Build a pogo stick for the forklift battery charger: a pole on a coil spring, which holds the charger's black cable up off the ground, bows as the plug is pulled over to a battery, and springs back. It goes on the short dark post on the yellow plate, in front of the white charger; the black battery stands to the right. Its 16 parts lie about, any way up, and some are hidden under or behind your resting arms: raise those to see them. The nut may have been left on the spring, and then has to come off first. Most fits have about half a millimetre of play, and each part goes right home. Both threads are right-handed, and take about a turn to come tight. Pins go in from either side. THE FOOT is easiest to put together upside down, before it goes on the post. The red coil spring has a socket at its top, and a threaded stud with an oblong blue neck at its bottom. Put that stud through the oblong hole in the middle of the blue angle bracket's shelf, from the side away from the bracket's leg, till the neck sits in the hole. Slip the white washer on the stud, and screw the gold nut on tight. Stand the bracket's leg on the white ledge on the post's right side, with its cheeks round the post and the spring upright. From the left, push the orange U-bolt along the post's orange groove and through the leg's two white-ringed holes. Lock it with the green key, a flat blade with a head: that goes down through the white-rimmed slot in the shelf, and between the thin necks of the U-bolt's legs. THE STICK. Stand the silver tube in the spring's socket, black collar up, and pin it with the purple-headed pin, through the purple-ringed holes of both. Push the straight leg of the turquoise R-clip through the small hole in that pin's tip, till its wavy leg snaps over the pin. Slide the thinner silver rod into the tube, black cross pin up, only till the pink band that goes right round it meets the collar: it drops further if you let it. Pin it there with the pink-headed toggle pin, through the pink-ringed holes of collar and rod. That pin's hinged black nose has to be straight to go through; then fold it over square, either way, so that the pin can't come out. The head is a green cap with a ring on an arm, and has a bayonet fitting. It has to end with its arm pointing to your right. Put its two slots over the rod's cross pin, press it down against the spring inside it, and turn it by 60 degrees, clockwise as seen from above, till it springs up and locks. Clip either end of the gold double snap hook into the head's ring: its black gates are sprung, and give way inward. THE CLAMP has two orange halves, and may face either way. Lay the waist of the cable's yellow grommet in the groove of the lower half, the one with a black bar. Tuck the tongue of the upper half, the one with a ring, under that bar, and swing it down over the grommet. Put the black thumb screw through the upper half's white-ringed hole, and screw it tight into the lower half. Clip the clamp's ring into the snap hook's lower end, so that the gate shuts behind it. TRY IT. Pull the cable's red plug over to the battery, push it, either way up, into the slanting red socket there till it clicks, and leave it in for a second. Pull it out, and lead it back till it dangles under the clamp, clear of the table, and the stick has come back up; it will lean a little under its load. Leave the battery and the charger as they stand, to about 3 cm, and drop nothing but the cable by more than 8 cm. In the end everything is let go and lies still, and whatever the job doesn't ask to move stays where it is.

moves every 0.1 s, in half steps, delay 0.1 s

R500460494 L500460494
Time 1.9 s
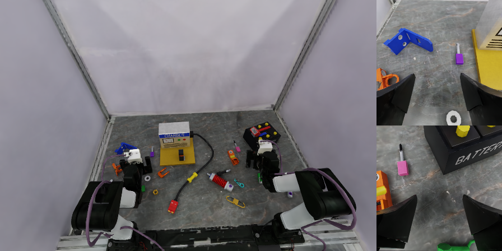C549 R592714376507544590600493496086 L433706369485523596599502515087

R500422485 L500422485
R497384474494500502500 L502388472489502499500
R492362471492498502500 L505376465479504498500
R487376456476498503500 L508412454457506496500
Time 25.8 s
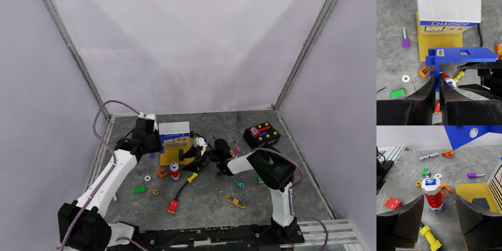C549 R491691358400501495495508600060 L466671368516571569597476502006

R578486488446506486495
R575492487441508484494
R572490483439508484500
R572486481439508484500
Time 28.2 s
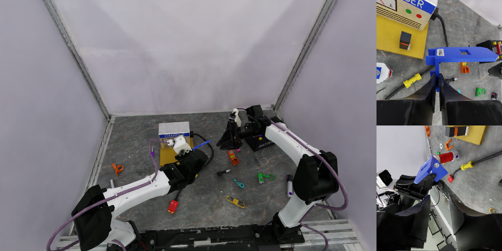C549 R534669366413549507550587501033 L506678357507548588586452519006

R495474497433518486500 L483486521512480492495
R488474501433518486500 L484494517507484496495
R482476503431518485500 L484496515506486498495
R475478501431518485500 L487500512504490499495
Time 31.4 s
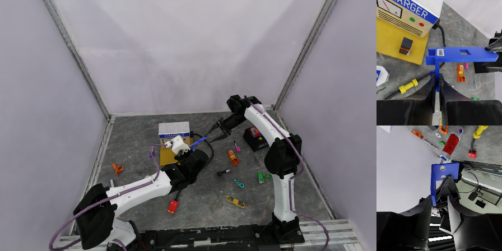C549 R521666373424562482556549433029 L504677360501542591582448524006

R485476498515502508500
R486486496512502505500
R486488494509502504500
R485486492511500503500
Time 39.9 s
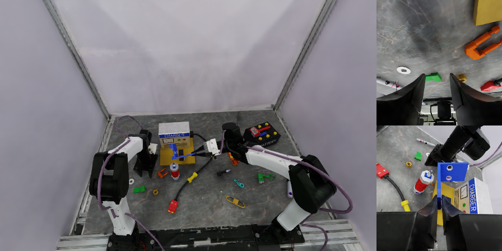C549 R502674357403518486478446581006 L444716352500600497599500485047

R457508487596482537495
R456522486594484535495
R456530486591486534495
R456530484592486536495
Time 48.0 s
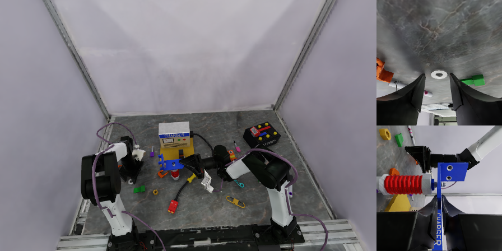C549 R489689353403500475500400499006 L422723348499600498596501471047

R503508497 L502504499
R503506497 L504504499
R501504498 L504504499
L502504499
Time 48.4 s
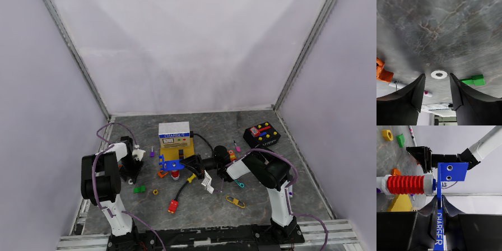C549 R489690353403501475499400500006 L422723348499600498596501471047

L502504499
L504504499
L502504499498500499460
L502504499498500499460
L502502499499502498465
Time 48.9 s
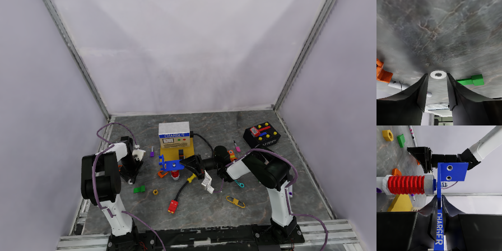C549 R489690353403501475499400500006 L423723348499600497596500471033

L500502500499500498470
L500502500499500498470
L500502500500502500470
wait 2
L499472498
L499442498
L500444500
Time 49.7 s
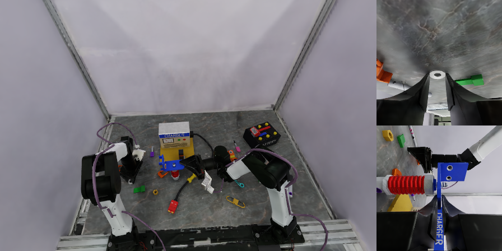C549 R489690353403501475499400500006 L423723348499600497596500471031

L500446506
L498456509
L498460507506500500490
L499462511507500502490
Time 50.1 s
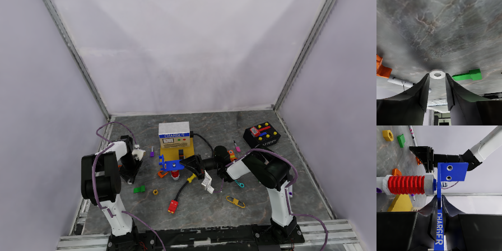C549 R489690353403501475499400500006 L423721347500600494596499471031

L498462513509500502490
L498466513509500502490
L498476509506500500490
L499488504
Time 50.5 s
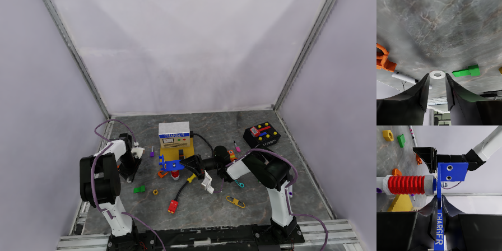C549 R489690353403501475499400500006 L423717348499600497596500471031

L500500500
L499504498
L499506498
L500506500
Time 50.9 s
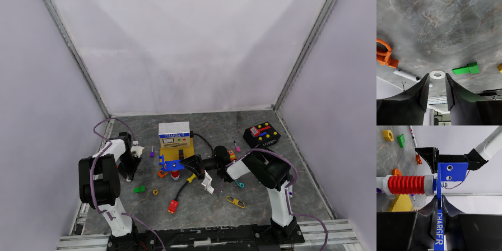C549 R489690353403501475499400500006 L423716348499600498596500471031

L500506500
L500506500
L500506500
L500506500
L500506500
L499506498
L522476519498506501490
L545446539498512501490
L565420560500518500490
L576408561500520500490
L578416548496518499490
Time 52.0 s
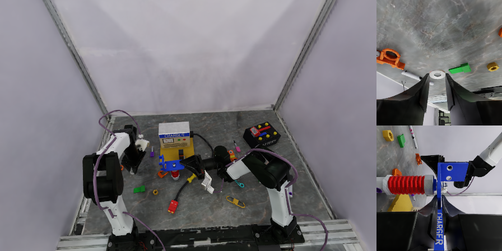C549 R489690353403501475499400500006 L429708358498600501593502463031

L580424537489516499490
L585430536487518499490
L591432534487518499490
L588442524487520499490
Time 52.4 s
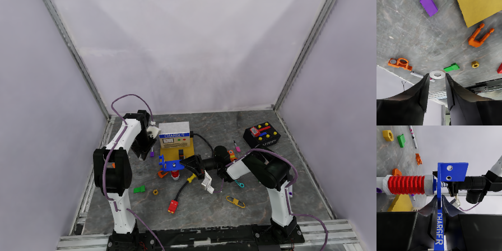C549 R489690353403501475499400500006 L442696369499600502588502452031

L581450514487518499490
L570460503488516501490
L570464497492518500490
L577466492499520498490
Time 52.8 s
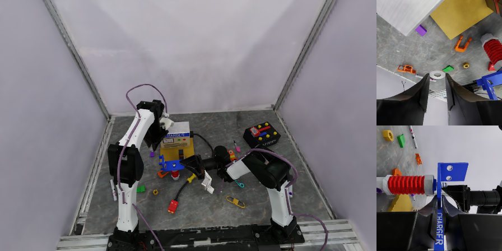C549 R489690353403501475499400500006 L455688377499600502581503442031

L572468490501520498490
L575472478505524496490
L577474470505526496490
L569480465503526497490
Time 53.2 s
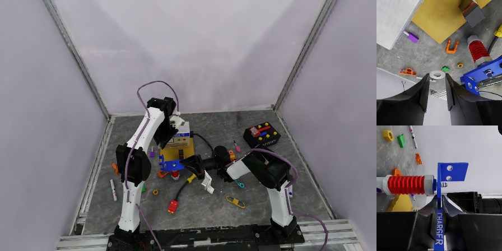C549 R489690353403501475499400500006 L467684376499600504574503433031

L564476446499526498490
L551470433496524499490
L541466426494522500490
L525464441496516499490
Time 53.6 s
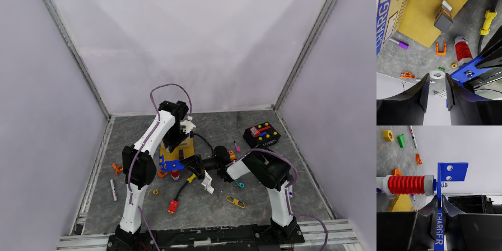C549 R489690353403501475499400500006 L476684371499600503566503425031

L514468442496510499490
L505474444
L504476443
L505474446498500499490
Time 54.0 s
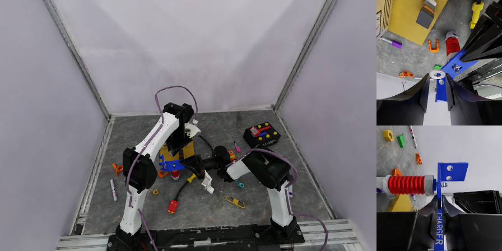C549 R489690353403501475499400500006 L480682365498600501561501420031

L508474456
L505478461
L503482462
L504482463
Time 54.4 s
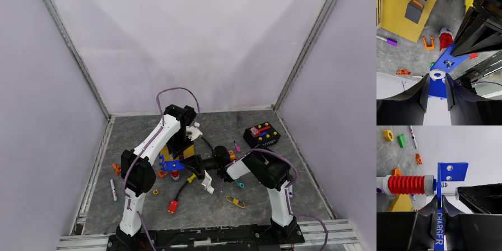C549 R489690353403501475499400500006 L482680360498600500559501419031

L505480465499498498490
L503480468
L500482473
L499484475
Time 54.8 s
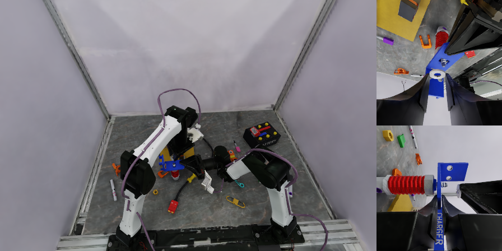C549 R489690353403501475499400500006 L483680357498600499559501419031

L496484478
L496484478
L496484478
L496484478
L499484482
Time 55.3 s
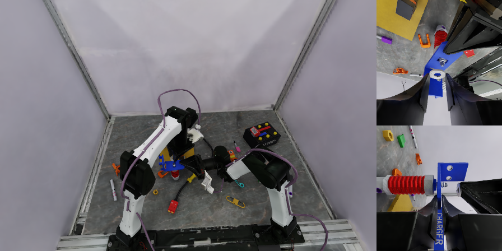C549 R489690353403501475499400500006 L483680356497600499559500419031

L501488489
L500498494
L501506498
L500508500
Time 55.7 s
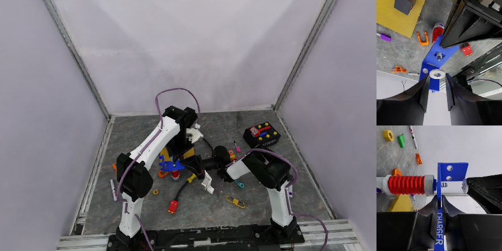C549 R489690353403501475499400500006 L482677354499600500560501420031

L501504502
L501504504
L501504504
L501504504
L501504504
L501504504
L501502502
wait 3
R499500502 L501510502
R497502503502500501495 L501516502
R497504503 L500522500
R497506503 L500524500
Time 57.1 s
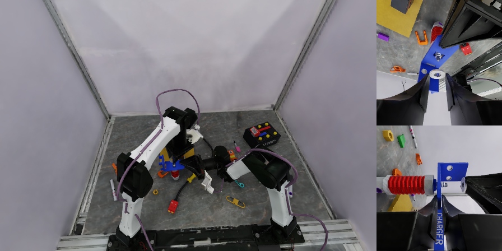C549 R489691353403501475499400500006 L482678353498600498560500420031

R497508503 L503522503
R497508503 L506518505505500496490
R497504503 L506510505507500496490
R497504503 L505508503507500496490
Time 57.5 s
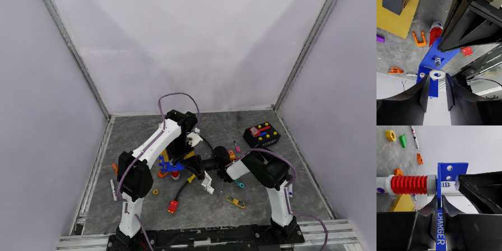C549 R489692353403501475499400500006 L482683352496600495560499420031

R497504505 L505504503508500493490
R499504504 L505500503508500493490
R499506504 L503492503508500493490
R497506503 L503486503509500495490
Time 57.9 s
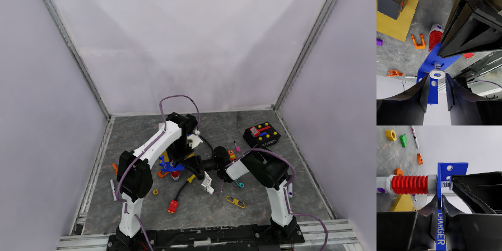C549 R489692353403501475499400500006 L482686352497600495560498420031

R497506503 L502484501509500495490
R497504503 L500484500507500496490
R497504503 L500484500507500496490
R497506503 L500484500507500496490
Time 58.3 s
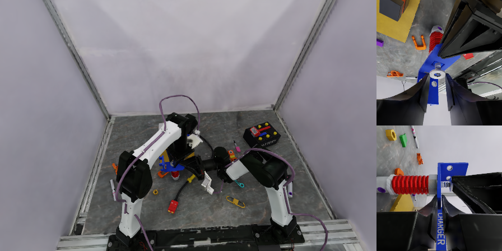C549 R489692353403501475499400499006 L482686353497600497560499420031

R499504502 L500490500
R499504504
R499504502
R497504503 L500506500
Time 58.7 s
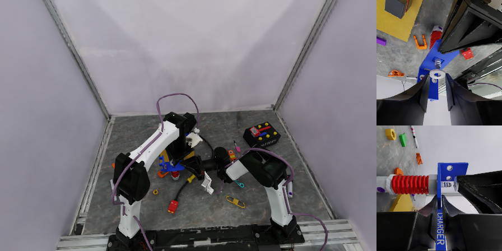C549 R489692353403500475500400498006 L482684353499600500560500420031

R498504501 L500504500
R498504501 L500504500
R501504502
R501504502
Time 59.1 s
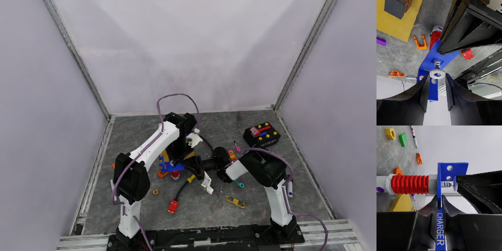C549 R489692353403500475500400498006 L482684353499600500560500420030

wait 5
L501502502
L503504503501500502490
L501504504
L501504504
L501504504
L501504504
L501504504
L501504504
L501504504
hold
hold
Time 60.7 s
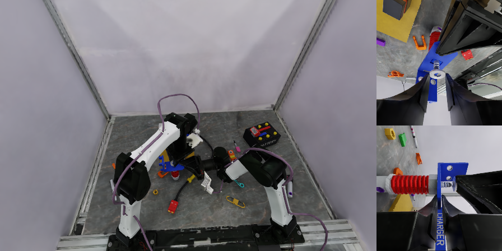C549 R489692353403500475500400498006 L482685353499600499560500420030

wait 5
L501498502502500501490
L501500502
L501504502
L501506502
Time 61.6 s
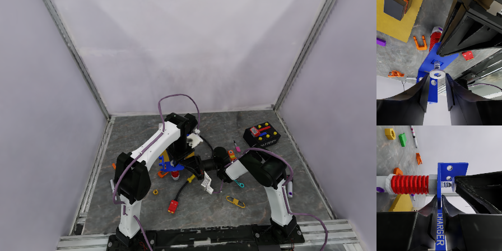C549 R489692353403500475500400498006 L482685353498600500560501420030

L500508500
L499512498
L499514496
L496516495
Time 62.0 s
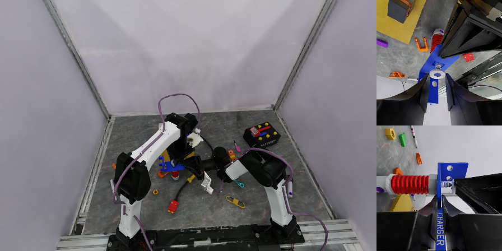C549 R489692353403500475500400498006 L483685354499600501560501420030

L495518491
L495520489
L495520489
L495524489
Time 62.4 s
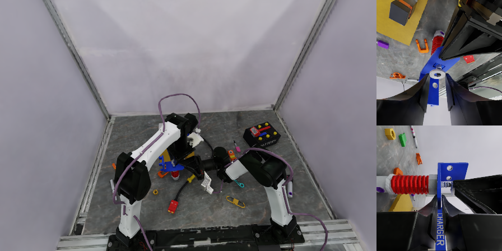C549 R489692353403500475500400498006 L483686354499600502560502420030

L493530490
L495536489
L495540489
L495540491494500502490
